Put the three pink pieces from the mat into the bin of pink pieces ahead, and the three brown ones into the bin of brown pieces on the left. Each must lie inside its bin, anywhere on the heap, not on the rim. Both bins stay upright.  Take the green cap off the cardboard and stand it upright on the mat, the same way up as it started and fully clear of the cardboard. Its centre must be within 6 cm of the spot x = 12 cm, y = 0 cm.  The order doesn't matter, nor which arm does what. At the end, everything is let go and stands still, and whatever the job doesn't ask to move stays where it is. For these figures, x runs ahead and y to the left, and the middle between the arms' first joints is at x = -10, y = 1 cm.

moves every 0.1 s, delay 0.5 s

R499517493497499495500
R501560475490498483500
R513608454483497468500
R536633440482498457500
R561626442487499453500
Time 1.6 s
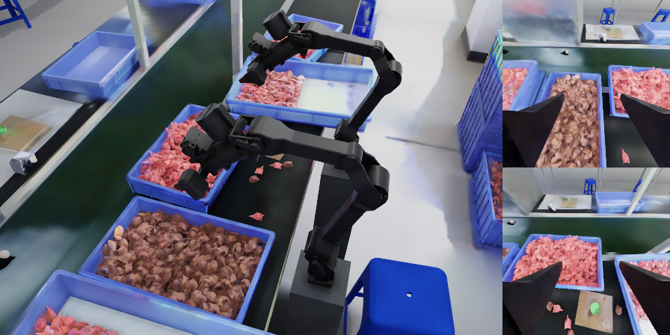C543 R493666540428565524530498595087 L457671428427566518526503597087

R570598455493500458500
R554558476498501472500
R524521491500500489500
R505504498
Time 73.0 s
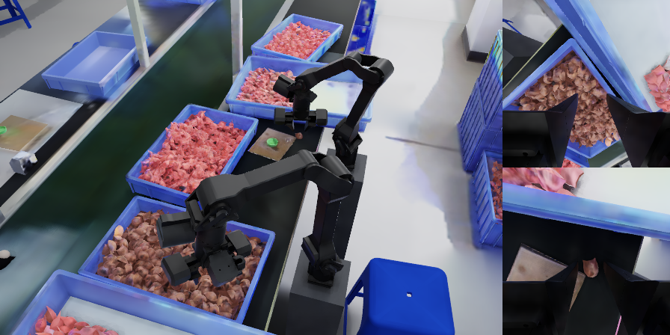C543 R542735554503597524600498493039 L471699377487599500415489449043

R500504499
R501502499
hold
hold
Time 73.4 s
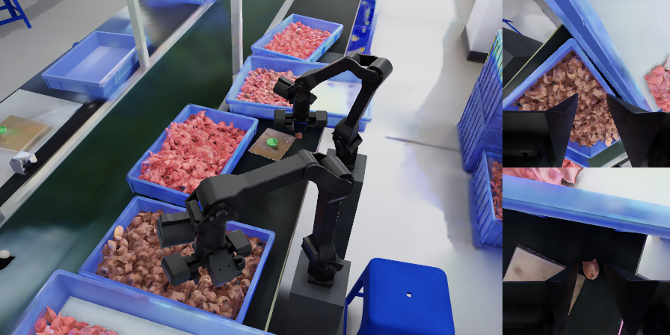C543 R542737553503597524600498493039 L471699377487599500415489449043

hold
R501501500499500500461
R501501500499500500461
R500501500500500500477
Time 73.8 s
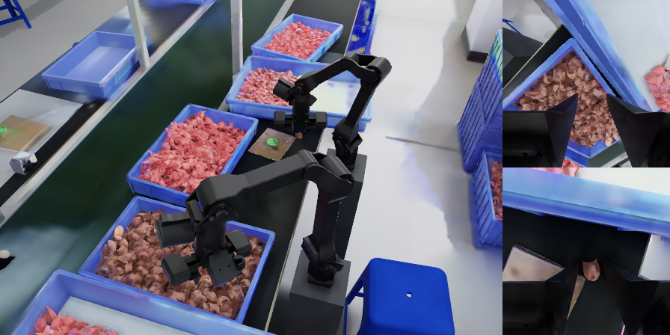C543 R542737553503597524600498493039 L471699377487599500415489449043

R500500499500500500481
R500500500500500500481
R500500500500500500481
hold
hold
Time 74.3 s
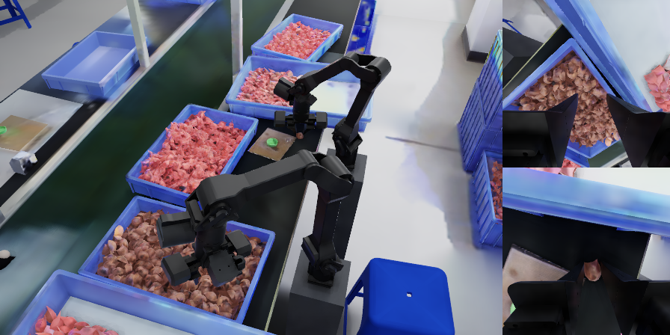C543 R542738553503597523600498493020 L471699377487599500415489449043

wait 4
R500476500
R500453500
R490450483501493501490
R481460465501487501490
R486479474501490501490
R495492492500497501490
hold
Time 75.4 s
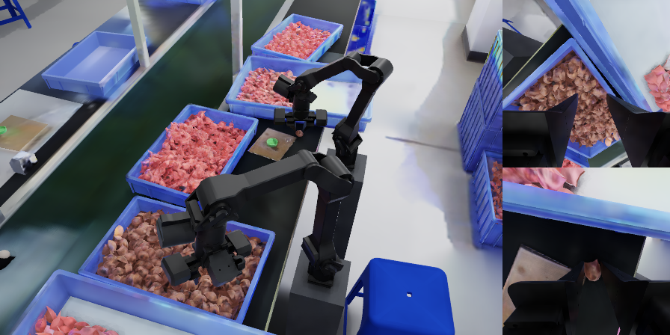C543 R542729553504597523600498493020 L471699377487599500415489449043

hold
hold
hold
R497499500501498500490
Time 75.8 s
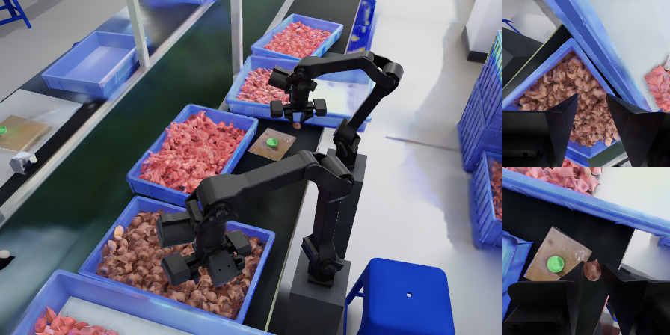C543 R537719545500597524600499504020 L471699377487599500415489449043

R487496499501494500490
R473491496501489501490
R459487492501483502490
R448485485501477502490
R437484476501472502490
R429485464501468503490
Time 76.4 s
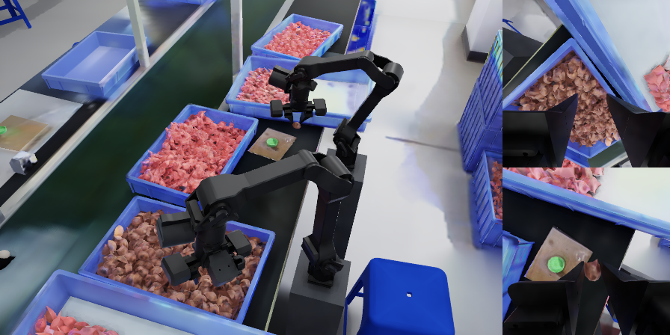C543 R535718544499597524600499508020 L471699377487599500415489449043

R425485452501466504490
R424487438502464504490
R427490423502462504490
R433494410502461504490
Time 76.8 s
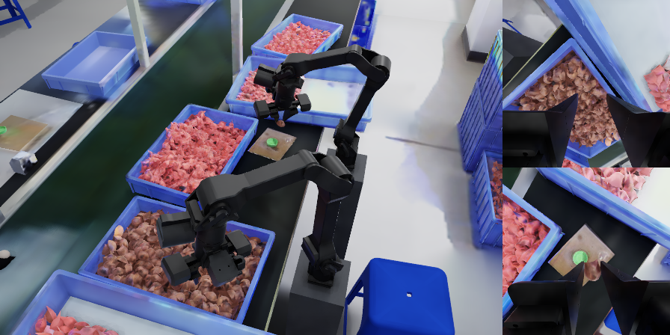C543 R519714540491597524595501532020 L471699377487599500415489449043

R442497398502461505490
R455501390502461506490
R469504387502463506490
R483507387501465505490
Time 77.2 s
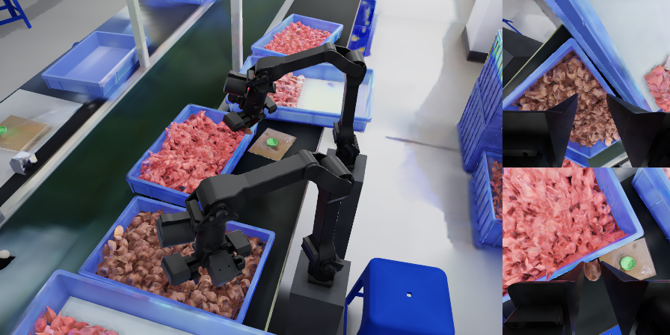C543 R485709516474595517563504577020 L471699377487599500415489449043

R495509392501467505490
R505510401501471505490
R512510414501475505490
R514509431500480504490
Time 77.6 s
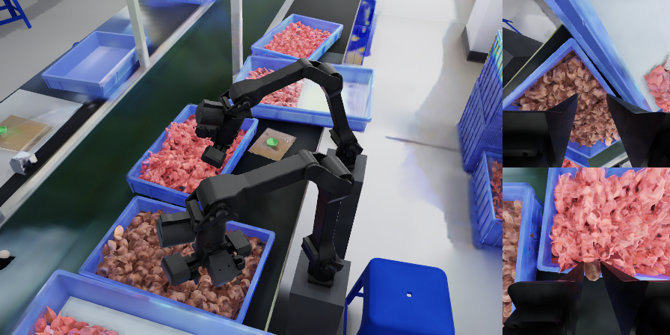C543 R465709473462592501513505599020 L471699377487599500415489449043

R513506449500485503490
R508504471500491501490
R503502489500496501490
hold
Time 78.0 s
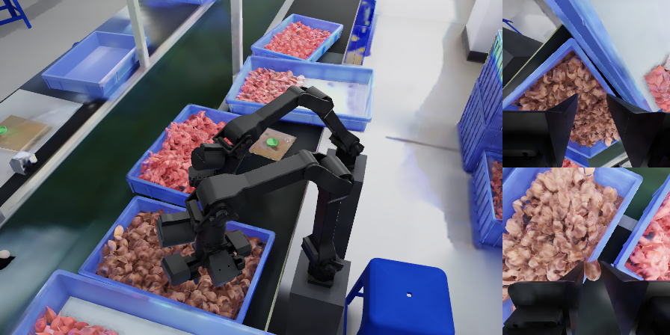C543 R466714433459590485472503596020 L471699377487599500415489449043

hold
hold
hold
hold
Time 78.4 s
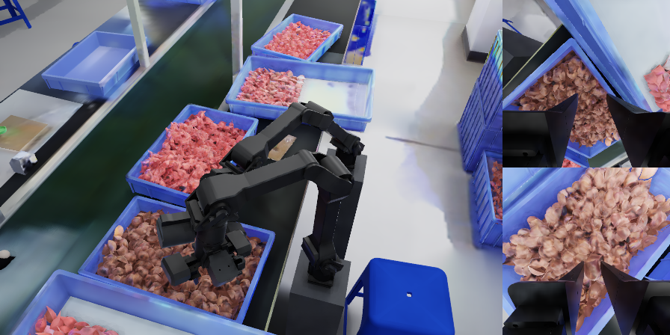C543 R469716419460589479458503591020 L471699377487599500415489449043

R499505501
R500511500500501500490
R500516501
R500515501
R500508501500500499523
R500503500500500499523
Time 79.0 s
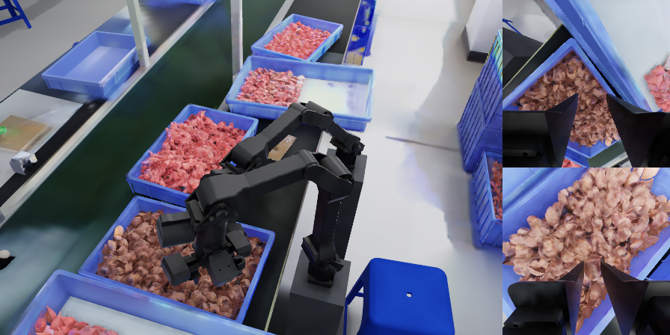C543 R469716419459589479458502591020 L471699377487599500415489449043

R499499500500500500521
R500500500
R506484514502506497505
R511468529505513494507
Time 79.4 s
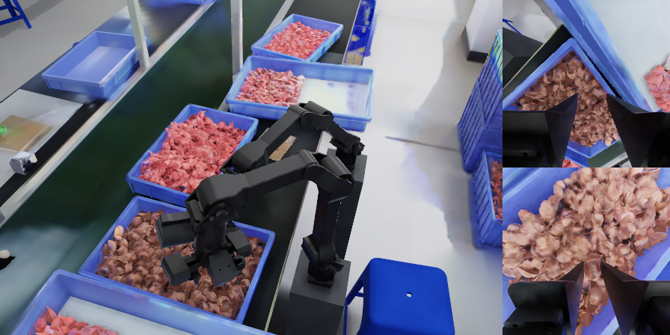C543 R469721419459589479458502591021 L471699377487599500415489449043

R513457536506516493517
R513456537505515493514
R508474522502509496507
R502491507501503499500
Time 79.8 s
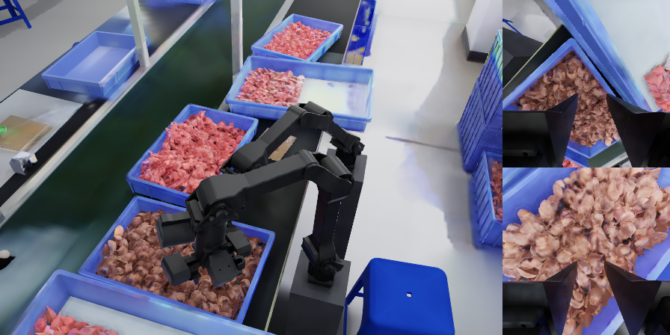C543 R470720420460590481460502591045 L471699377487599500415489449043

hold
hold
hold
hold
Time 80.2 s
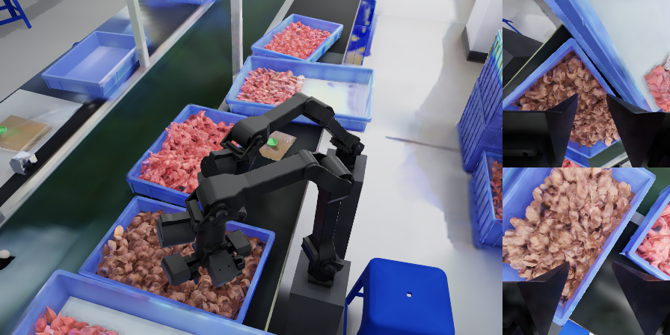C543 R475703434465594494479498598061 L471699377487599500415489449043

R499500505
R494501518500503499500
R489502536501506498500
R486502555502509497500
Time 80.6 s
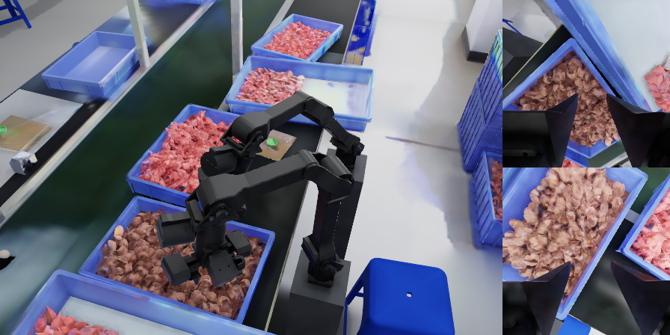C543 R475704433466594495479498598061 L471699377487599500415489449043

R487504571502511495500
R491505584502513494500
R499508593501514494500
R510510597501515494500
R521512598500516493500
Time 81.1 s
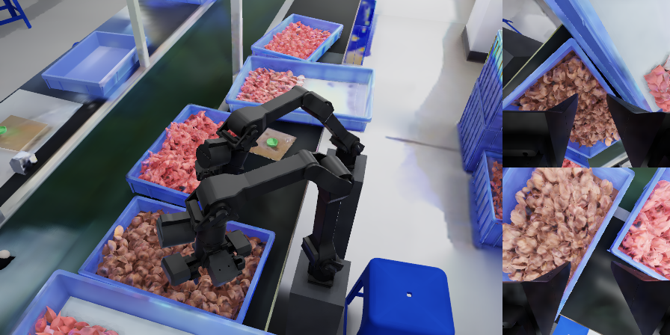C543 R471704446468595498486497599061 L471699377487599500415489449043

R532513595499517492500
R542515588498517493500
R551517578497517493500
R556519566497516494500
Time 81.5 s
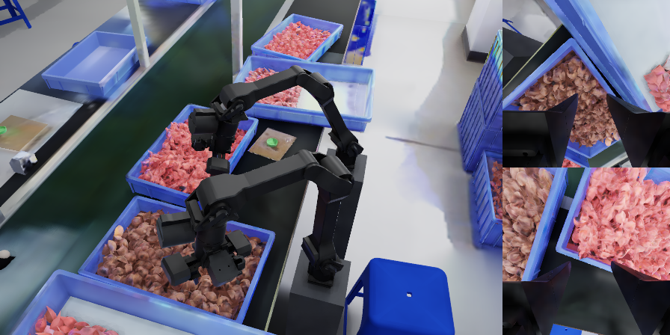C543 R470706478475597505502496600061 L471699377487599500415489449043

R556519554497515495500
R555519541496514495500
R549516530496512496500
R541513521497510497500
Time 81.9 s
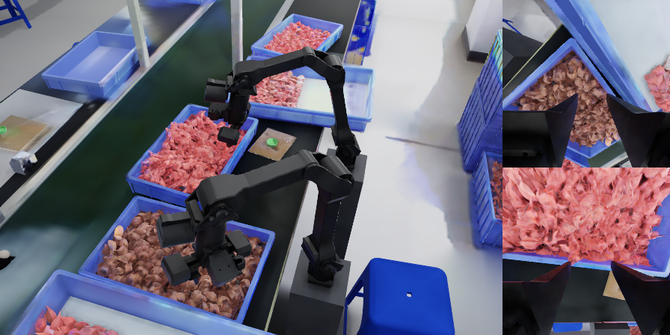C543 R484711515486599508526496597061 L471699377487599500415489449043

R530510513498507499500
R518506507499504499500
R507503502
hold
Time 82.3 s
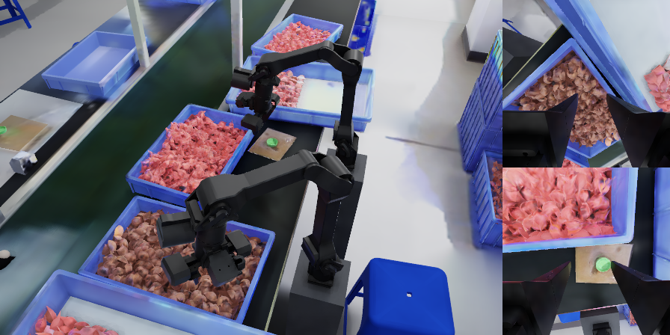C543 R507718536495600505545498589061 L471699377487599500415489449043

hold
hold
hold
R499506500500499500500
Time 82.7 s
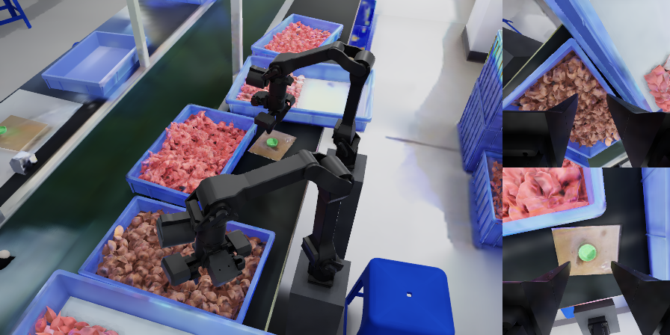C543 R517721540497600502553500585061 L471699377487599500415489449043

R498512499500498500500
R498515499500497500500
R498514499
R498514499500498501500
R498510499
R498510499500498500500
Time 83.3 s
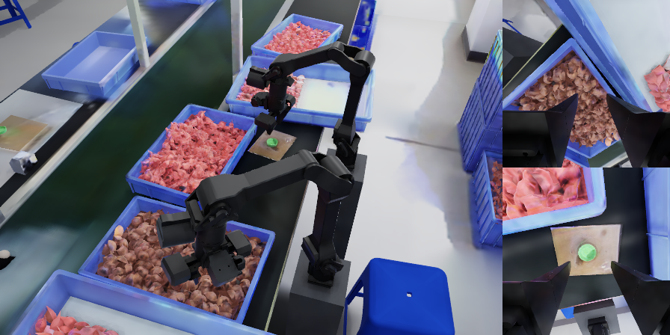C543 R517723540497600502552500585061 L471699377487599500415489449043

R498513499500498499500
R498515500500497500500
R498515499
R498514499500497500500
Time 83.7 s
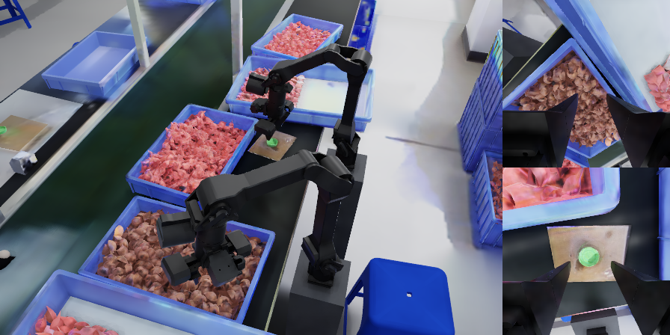C543 R517729540496600502550500587061 L471699377487599500415489449043

R499510499
R500505500500499500460
R500501500500500500460
R499500500500500500460
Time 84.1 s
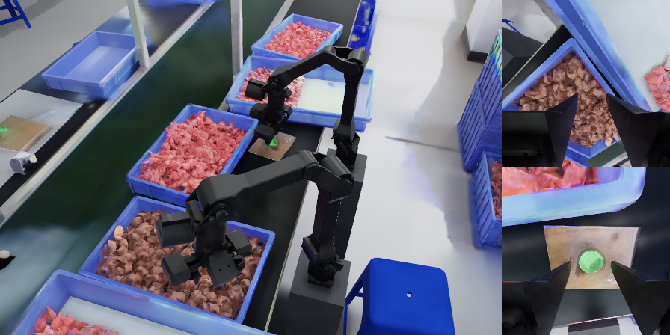C543 R516734539496600502546500589061 L471699377487599500415489449043

R499500500499500500466
R500500500500500500466
R500500500500500500466
R500475500
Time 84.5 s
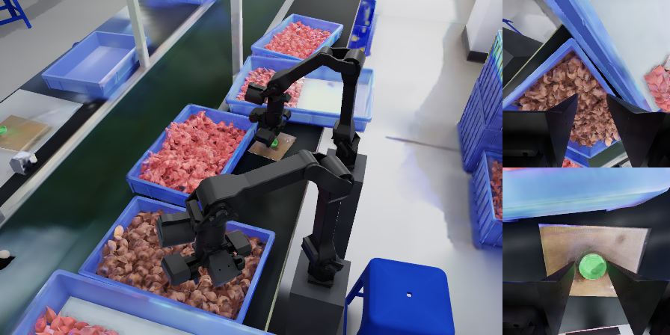C543 R516737539496600502545500589035 L471699377487599500415489449043

R500451501
R500462500
R501488500
hold
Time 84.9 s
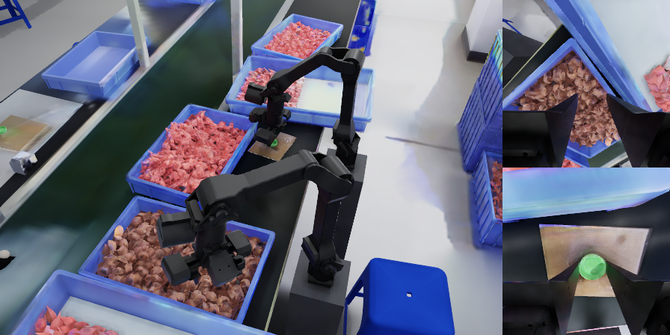C543 R515737539496600502545500589035 L471699377487599500415489449043

hold
hold
R498501497
R494502490
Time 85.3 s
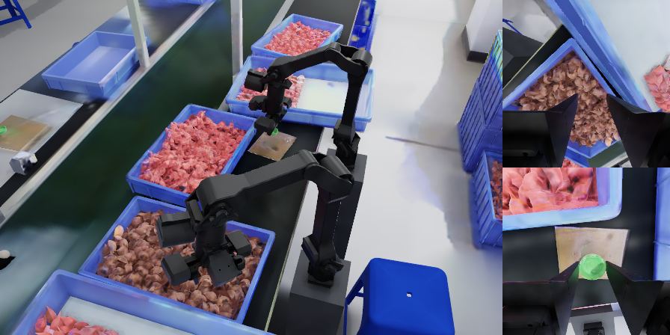C543 R515724539496600502545500589035 L471699377487599500415489449043

R488503480
R483505469
R481506459
R481507451
R484508444500501499490
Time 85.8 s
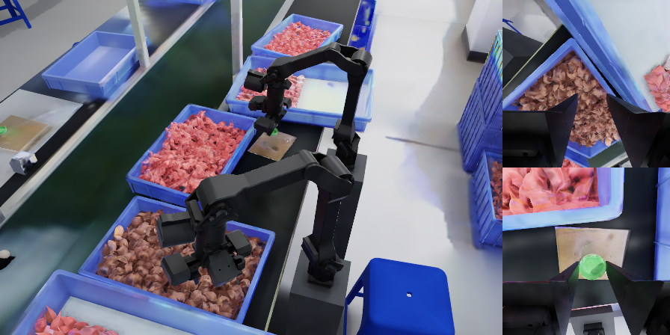C543 R515725538496600502545500589035 L471699377487599500415489449043

R488509439
R494509437
R499509437
R504509441
